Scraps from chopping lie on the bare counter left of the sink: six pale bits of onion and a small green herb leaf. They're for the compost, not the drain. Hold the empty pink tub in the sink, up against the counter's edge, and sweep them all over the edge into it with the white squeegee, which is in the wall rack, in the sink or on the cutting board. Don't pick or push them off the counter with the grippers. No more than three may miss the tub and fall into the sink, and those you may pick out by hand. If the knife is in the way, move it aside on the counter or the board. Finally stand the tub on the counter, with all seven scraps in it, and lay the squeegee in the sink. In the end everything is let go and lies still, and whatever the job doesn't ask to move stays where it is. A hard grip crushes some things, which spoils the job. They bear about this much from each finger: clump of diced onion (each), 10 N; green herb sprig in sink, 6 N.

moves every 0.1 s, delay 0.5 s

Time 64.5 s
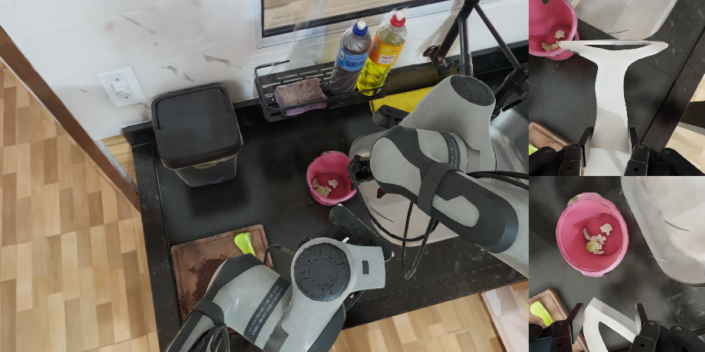C568 R552710324477597489593518468058e588591227 L532712287521596520570500429041e459592191

R493491475488513502500
R493491475488513502500
R491496474488512502500
R490501473489511502500
R493502484494506502500
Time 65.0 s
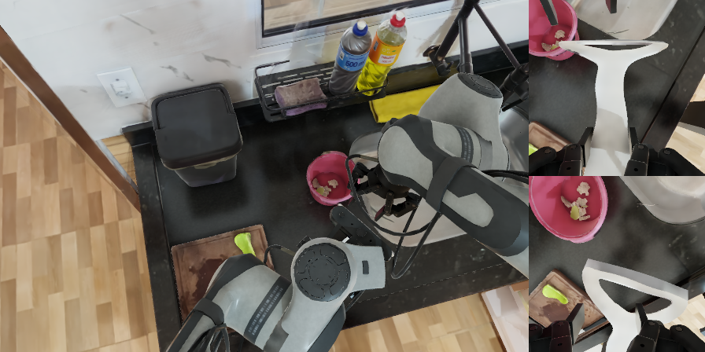C568 R549705311470592473582510444058e588590223 L532712287521596520570500429041e459592191

R493507490498503501500
R492510492498502501500
R491515489
R495508496
R495506498
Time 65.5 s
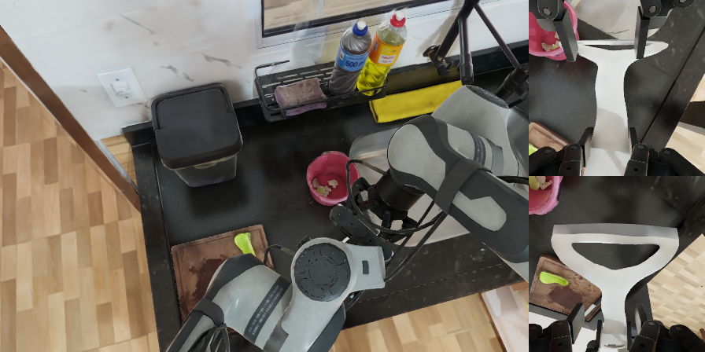C568 R545704300462586464570501429058e587590220 L532712287521596520570500429041e459592191

R495506498
R495509497
R496508498
R496507498
R495507497
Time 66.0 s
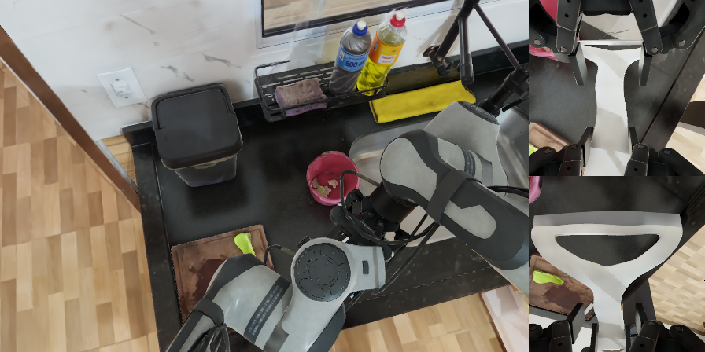C568 R543708297462585463569500428058e587590220 L532712287521596520570500429041e459592191

R495507497
R497504499
R498502500
hold
hold
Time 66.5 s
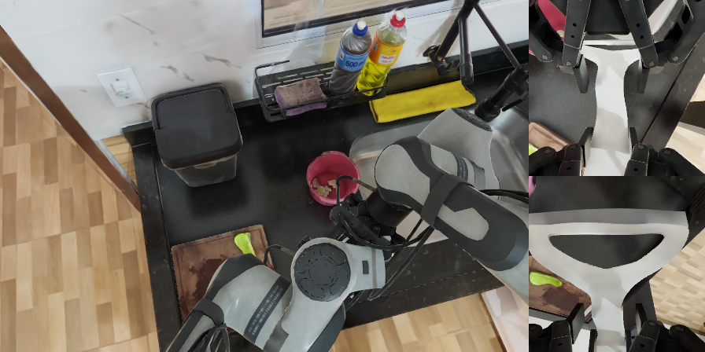C568 R541712295462585463569500428058e587590221 L532712287521596520570500429041e459592191

hold
hold
hold
hold
hold
hold
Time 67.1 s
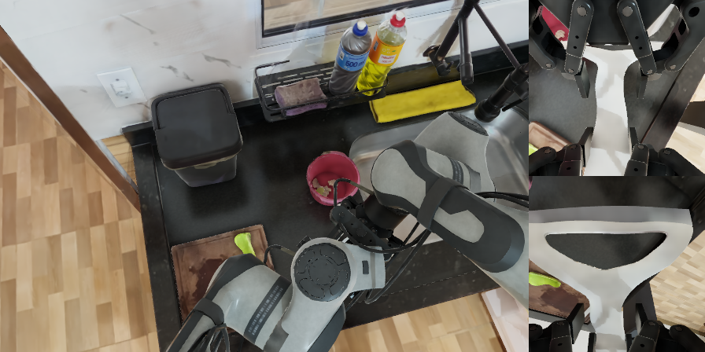C568 R541713295461585463569500428058e587590221 L532712287521596520570500429041e459592191

R500500500500501500460
R500500500500501500460
R501500500500500500460
R500499500500500500460
R500499501500500500460
R500499501500500500460
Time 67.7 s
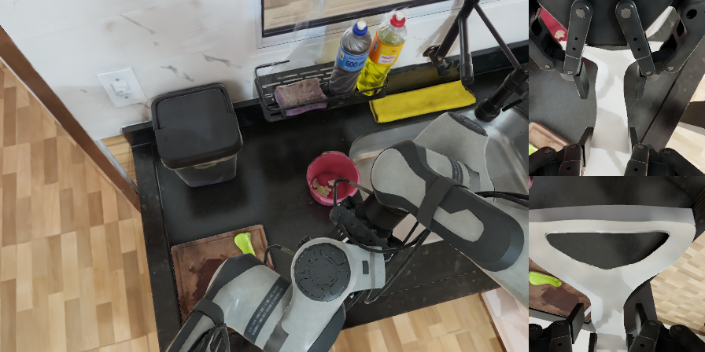C568 R540713295461585464569501428050e587590221 L532712287521596520570500429041e459592191

R500499501500500500460
hold
L501500499500500500524
L501500499500500500524
L498485497500500500524
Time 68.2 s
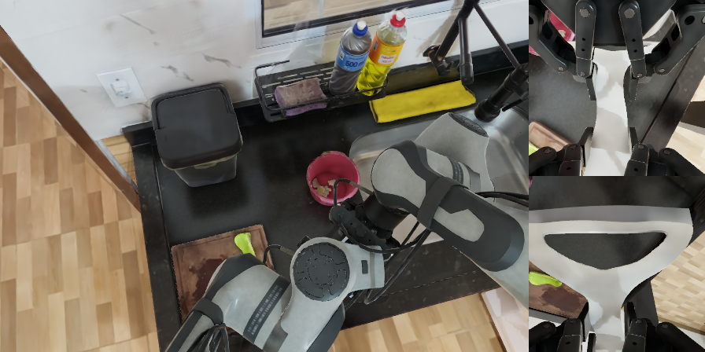C568 R540713295461585464569501428040e587590221 L532711287520596520570500429041e459592191

R500500499 L494471496500499500517
L492470496499499500508
R510506507501497499490 L485478495497500502500
R520510516503494498490 L478482495495500504500
R517509514502495498490 L481484497497500503500
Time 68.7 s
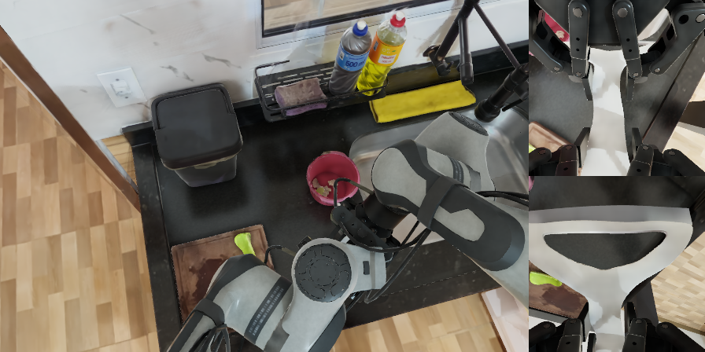C568 R540713296461585464569501427040e587590222 L533710287521596520570500428057e459591189

R517509513502495499490 L483483495497500503500
R520510516504493497490 L480488494496500504500
R526514521504493497490 L473482495494500505500
R526515522504492498490 L473478495495500505500
R525514521504492498490 L475481493495500505500
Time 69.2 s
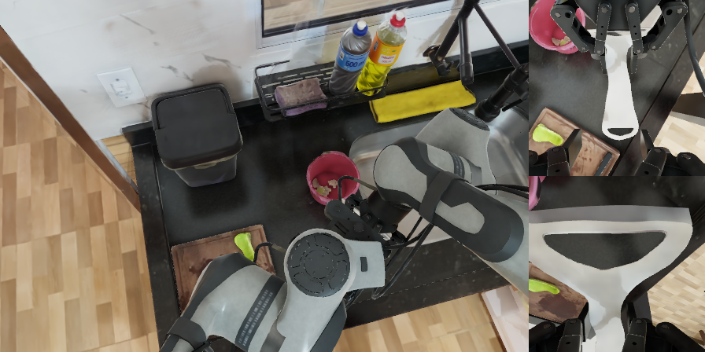C568 R546716300464586464573501431040e588591226 L526696284517597516570500429065e456590180

R525513520504492497490 L474483494495500505500
R525513520504492497490 L474481494495500505500
R526514521504492497490 L474480495495499505500
R525514521504492498490 L484489497497499503500
R525514521504493498490 L493497501
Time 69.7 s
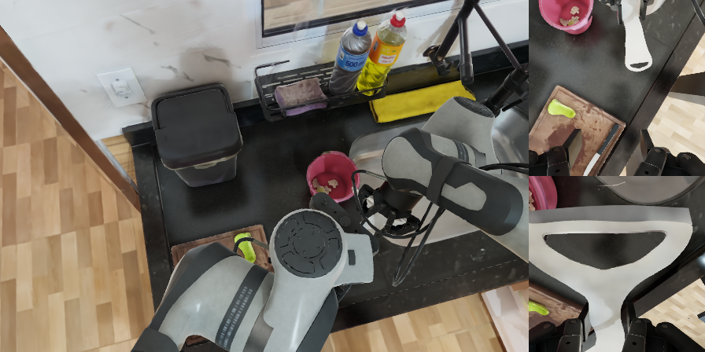C568 R558722309473590467581503442040e591592235 L515688280509599508570499428065e454590173

R526514520504493497490 L498503502
R526513520504492497490 L498502503
R524513521504492497490 L498501502
R525514521504492498490 L498500502
R526514520504492497490 L498500502
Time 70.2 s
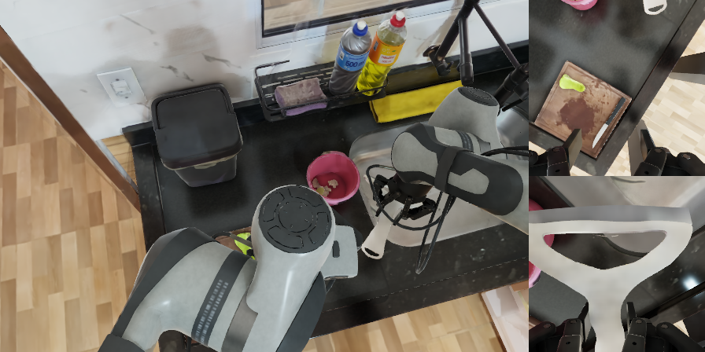C568 R571730320482594471589503454040e595595244 L506681277503600501570499429065e453590170

R525514520504493497490 L499500502
R523516520504493497490
R522519520504493498490
R520524518503494498490
R518526516503495499490
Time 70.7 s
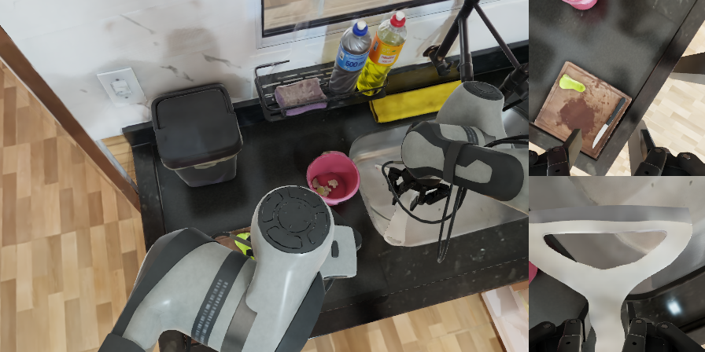C568 R586737332491597477595501469040e599599254 L506681277503600502570499429065e453590170

R513529514502497499490
R511531512501498499490
R507533510
R504533509
R504533508
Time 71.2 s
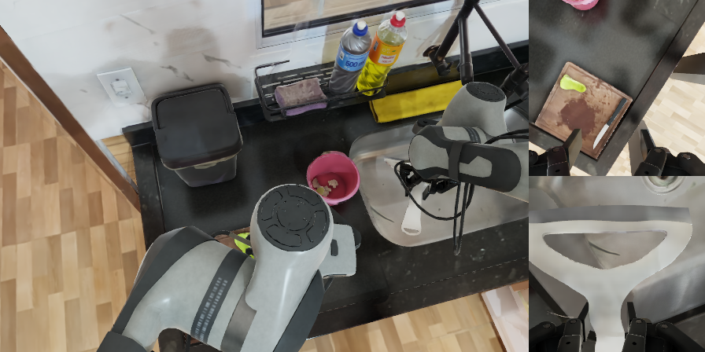C568 R595747340496598481598500479039e602605262 L506681278503600502570499429065e453590170

R504533508
R504534508
R504533508
R504532508
R503530507
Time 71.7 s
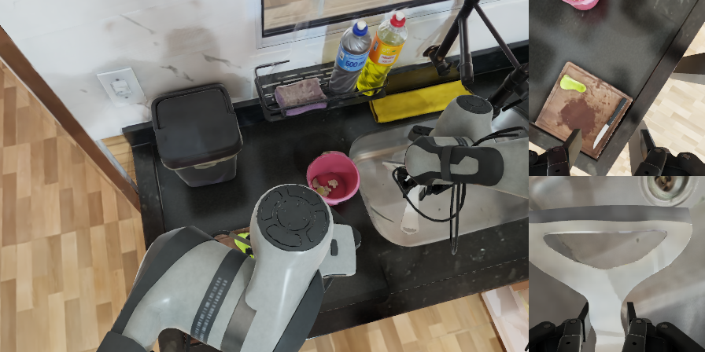C568 R599765345497598482598499480039e605615274 L506681278503600502570499429065e453590170

R502520505
R502515504
R502512503
R502516503
R502514503
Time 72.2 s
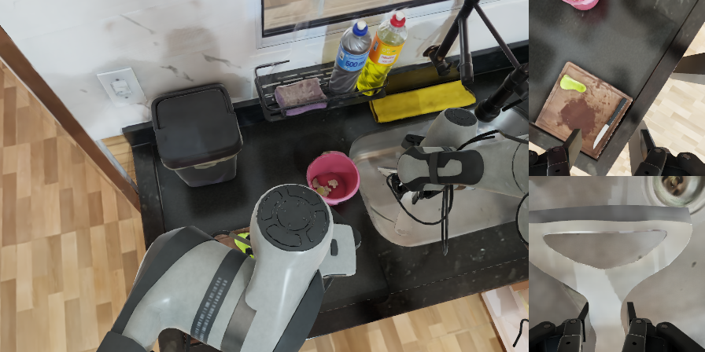C568 R600783348497598482598499480039e607627283 L506681278503600502570499429065e453590170

R502509502
R501506501
R500507500
R501508500
R501508500
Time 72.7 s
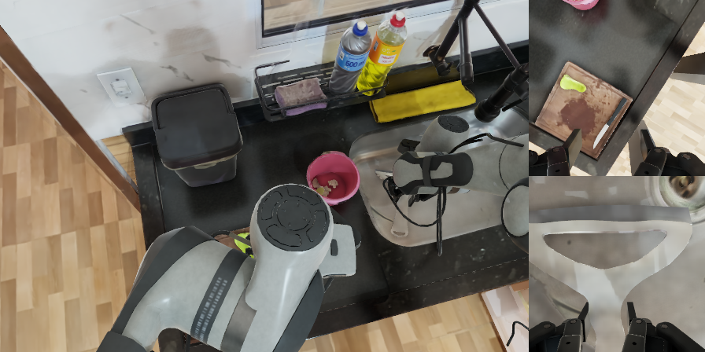C568 R601790349497598482598499480039e607633287 L506681278503600502570499429065e453590170

R501506501
R500503501
hold
hold
hold
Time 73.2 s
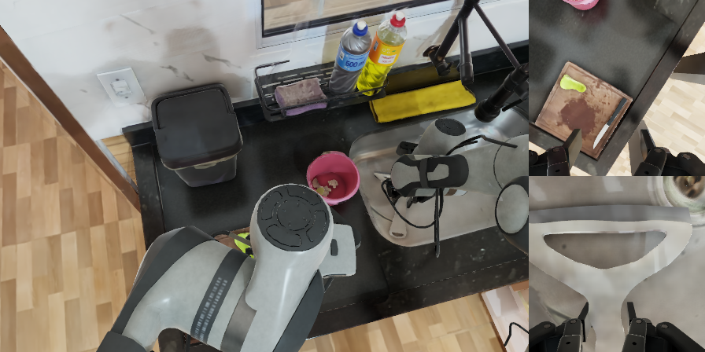C568 R601793349497598482598499480039e607636288 L506681278503600502570499429065e453590170

R501500500500500500520
R501500500500500500520
R500480500500500500520
R500461500500500500514
R497446495501498500505
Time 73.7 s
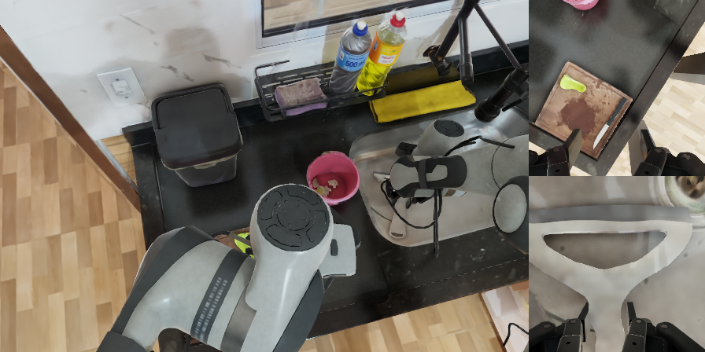C568 R601794349497598482598499480039e607636288 L506681278503600502570499429065e453590170

R494448491502496501500
R489454486504493501500
R487454485505491501500
R485453482506490501500
R485454481507490502500
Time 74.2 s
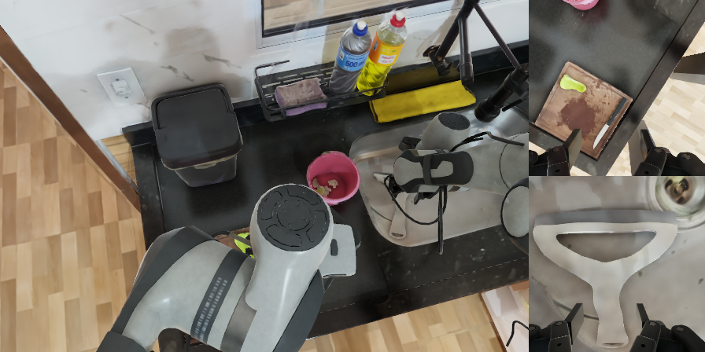C568 R601780350499599483598498482059e606627283 L506681278503600502570499429065e453590170

R486455482507490502500
R486455482506489501500
R485455482506489501500
R485455481506489502500
R486455481506490502500
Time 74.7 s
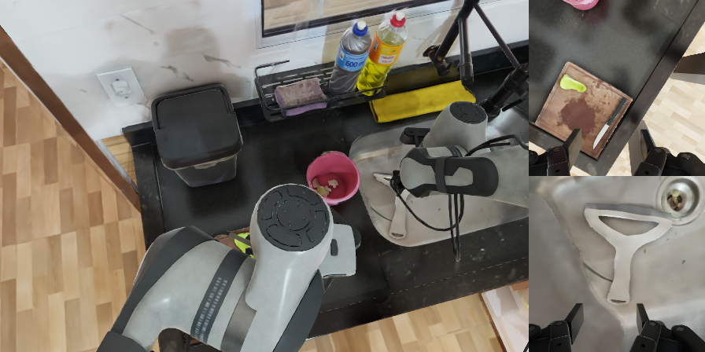C568 R594755343500600493600500498060e601607265 L506681278503600502570499429065e453590170

R485454482506490501500
R490474489503494501500
R497494495
R503507501
R501503502
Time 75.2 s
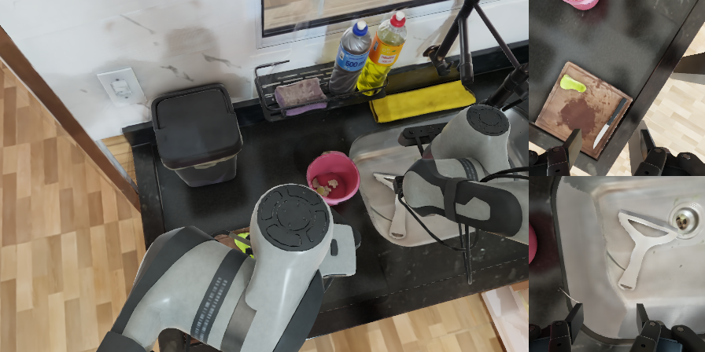C568 R587731335498600505598501519060e596594242 L506681278503600502570499429065e453590170

hold
hold
hold
hold
hold
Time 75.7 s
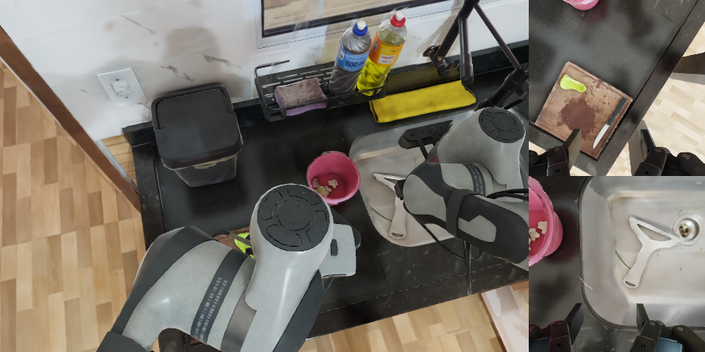C568 R584724332497600508597500524060e592591231 L506681278503600502570499429065e453590170

hold
hold
hold
hold
hold
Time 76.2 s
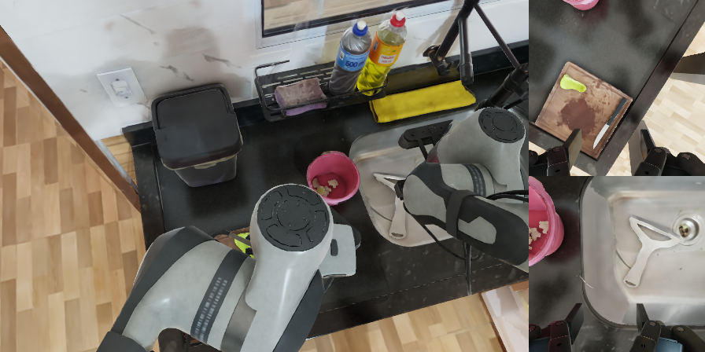C568 R584724332497600508597501524060e592591230 L506681278503600502570499429065e453590170

hold
hold
hold
hold
hold
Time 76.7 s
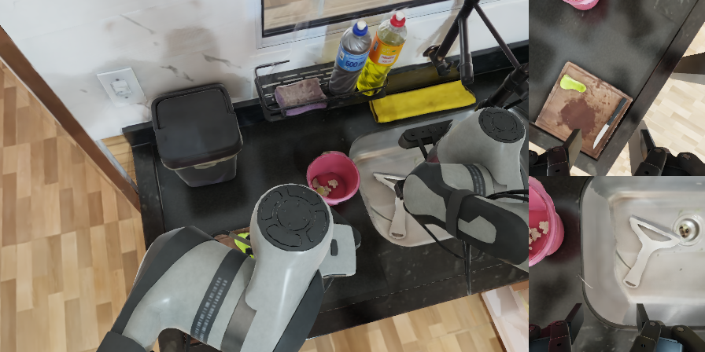C568 R584724332497600508597501524060e592591231 L506681278503600502570499429065e453590170

hold
hold
hold
